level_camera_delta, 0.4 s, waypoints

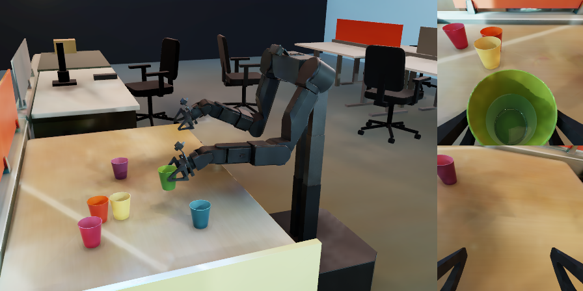R -209 632 2047, -84 50 -21, -32 -15 93, 99. L -198 677 1511, -86 38 -34, -36 0 93, 71. Base. Camera 787, 0 34 94, 100 0 0

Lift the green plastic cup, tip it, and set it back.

R500500500500500500500 L576434429498459503459 B500500500
